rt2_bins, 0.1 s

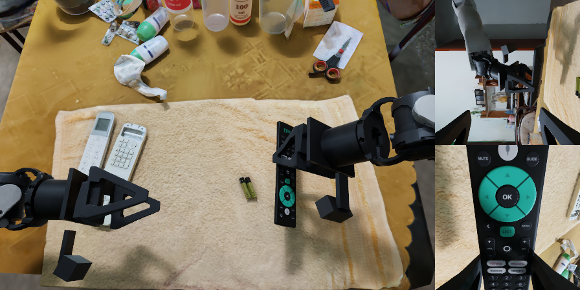R 500 -49 95, 3 60 -80, 5 80 60, 44. L 408 163 171, 2 -100 1, 1 -1 -100, 65. Camera 338 41 584, 35 6 -93, 5 -100 -5

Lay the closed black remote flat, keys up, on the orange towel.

0 133 123 123 106 130 126 149 128 128 128 128 128 128 66
